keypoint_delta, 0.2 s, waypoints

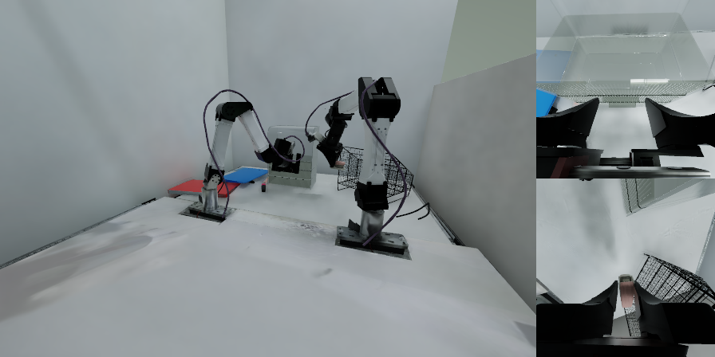R 299 226 993, -16 92 37, 53 -24 82, 28. L 109 296 1129, 37 29 88, 92 1 -38, 90. Camera 399, 0 29 96, 100 0 0

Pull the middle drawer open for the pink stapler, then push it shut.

R500500500515493523485507477 L500500500496500502504500498
